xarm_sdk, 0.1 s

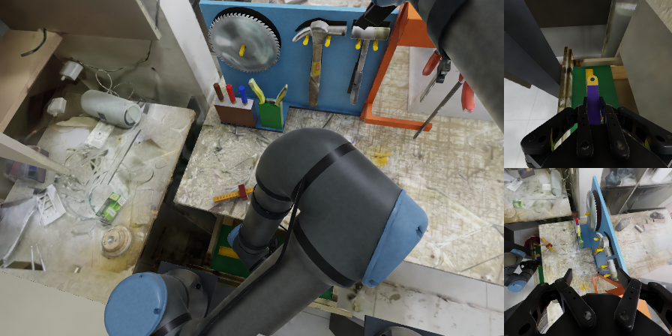R 594 -60 919, 20 39 -90, 96 -24 11, 88. L 164 123 302, 2 61 -79, 100 -5 -1, 26. Camera 97 -13 1296, 35 22 -91, 23 -96 -14
right.set_servo_cartesian([593.8, -60.2, 919.1, 173.0, -25.2, 78.8])
right.set_gripper_position(850)
left.set_servo_cartesian([164.1, 122.7, 302.3, -179.6, -37.6, 87.1])
left.set_gripper_position(257)

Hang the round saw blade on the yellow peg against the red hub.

right.set_servo_cartesian([584.3, -80.2, 923.0, 172.0, -26.6, 78.3])
left.set_servo_cartesian([169.0, 155.2, 252.8, -180.1, -38.7, 89.8])
left.set_gripper_position(5)
